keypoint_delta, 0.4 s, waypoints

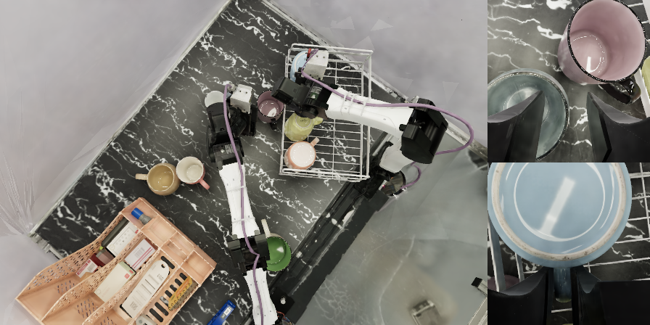R 189 957 370, 18 65 74, 98 -4 -20, 15. L 16 967 281, 42 56 71, 90 -23 -36, 39. Camera 1057, 0 99 13, 100 0 0

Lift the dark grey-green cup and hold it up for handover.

R501501498512502496483504502 L500511500505501495497505497
